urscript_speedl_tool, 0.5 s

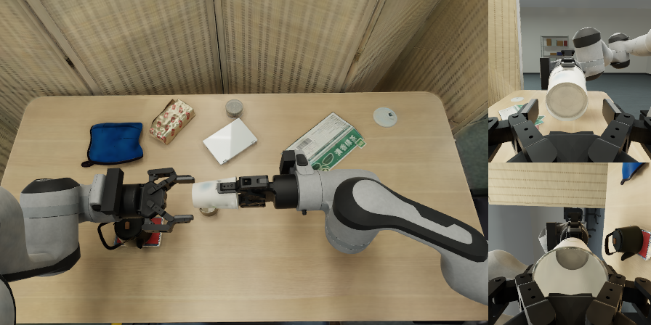R -50 654 230, -100 0 -4, 0 100 -1, 67. L -126 661 223, 100 -3 4, 3 0 -100, 78. Camera 880, -1 91 42, 100 1 0

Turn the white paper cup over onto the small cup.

speedl(in_tool([0.000, 0.000, 0.000, 0.00, 0.00, 0.00]), a=5) # right
rq_move(54) # right
speedl(in_tool([0.000, 0.000, 0.020, 0.00, 0.00, 0.00]), a=5) # left
rq_move(84) # left
